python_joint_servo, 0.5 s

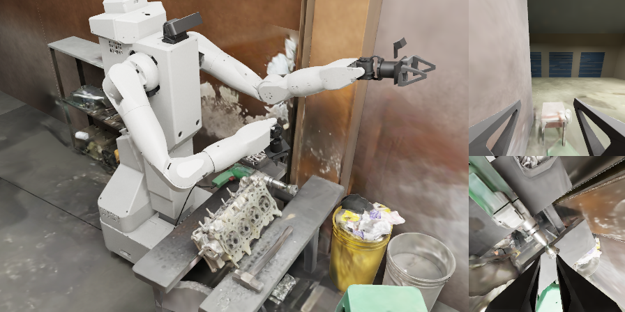R joints -51 -16 72 93 31 -14 80, 489 176 165, 2 29 -96, 57 78 25, 26. L joints 71 4 -12 -49 13 16 -4, 995 178 716, 98 -5 21, -5 -100 0, 89. Camera 1230 -1278 1305, -46 68 -56, 83 56 0
right.servo_j([-0.888, -0.271, 1.257, 1.630, 0.538, -0.245, 1.397])
right.gripper.move(0.026)
left.servo_j([1.236, 0.067, -0.208, -0.848, 0.228, 0.284, -0.065])
left.gripper.move(0.089)

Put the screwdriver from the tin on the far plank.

right.servo_j([-0.900, -0.202, 1.360, 1.636, 0.460, -0.176, 1.421])
right.gripper.move(0.027)
